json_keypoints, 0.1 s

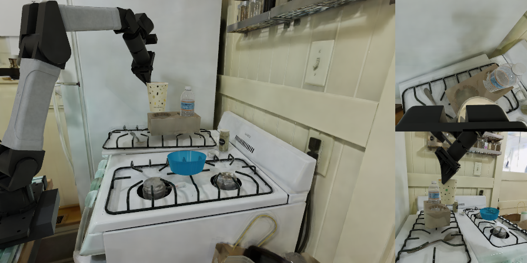R 384 292 277, 45 52 -73, 82 -57 10, 4. Camera 175 -539 367, 44 84 -31, 89 -45 4
{"arm": {"points": [330.6, 230.0, 364.0, 374.6, 299.2, 275.6, 394.0, 285.7, 277.9]}}

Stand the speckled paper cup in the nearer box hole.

{"arm": {"points": [348.3, 256.5, 361.9, 393.6, 324.0, 272.8, 412.0, 310.7, 275.1]}}
